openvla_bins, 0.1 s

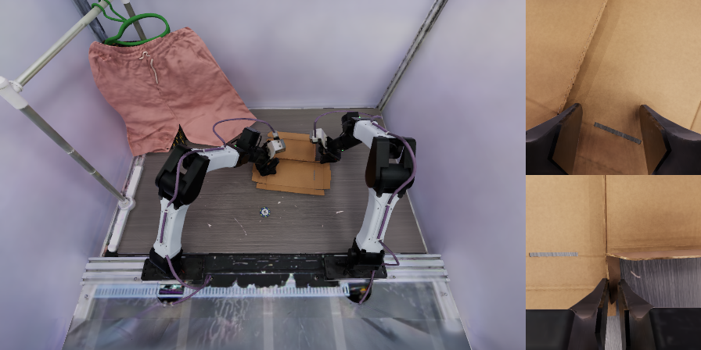R 247 -63 979, -60 32 74, 13 -87 48, 7. L 43 -40 982, 77 12 63, 26 84 -48, 55. Camera 855, -1 -49 -87

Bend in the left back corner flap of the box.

128 128 128 128 128 128 0 128 128 128 128 129 129 155
